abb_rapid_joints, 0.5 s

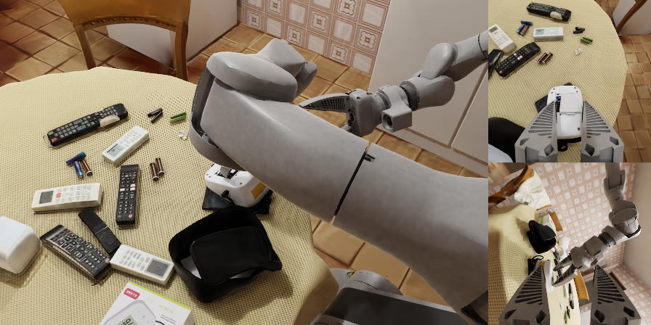R joints -24 -71 -93 -79 -35 52 -48, 454 -117 161, 40 92 -1, 35 -14 93, 119. L joints -27 13 122 -87 -163 4 56, 572 -15 69, 34 2 -94, 5 -100 0, 66. Camera 90 507 865, 44 -50 -75, -75 -66 0
T_ROB_R: MoveAbsJ [-23.7,-70.9,-93.1,-79.4,-35.2,52.1,-47.7], vmax, fine, tool0;
T_ROB_R: g_MoveTo 119.0;
T_ROB_L: MoveAbsJ [-26.5,12.8,121.8,-86.9,-163.3,4.2,56.4], vmax, fine, tool0;
T_ROB_L: g_MoveTo 65.8;

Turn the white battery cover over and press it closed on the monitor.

T_ROB_R: g_MoveTo 119.9;
T_ROB_L: MoveAbsJ [-27.2,12.2,122.8,-87.1,-163.7,3.2,55.5], vmax, fine, tool0;
T_ROB_L: g_MoveTo 67.0;
